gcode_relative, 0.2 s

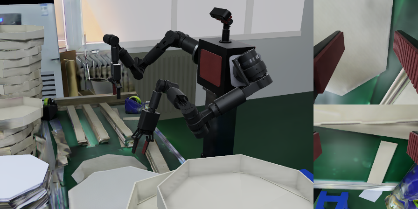R 444 -427 188, 0 2 -100, 2 -100 -2, 86. L 469 119 70, 35 8 -93, -91 -22 -36, 55. Camera 938 1678 920, -32 -88 -34, -94 34 0

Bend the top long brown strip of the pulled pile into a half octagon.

T2 G91 G1 X-8.0 Y30.9 Z24.4 A-2.2 B1.0 C5.8 S32.4
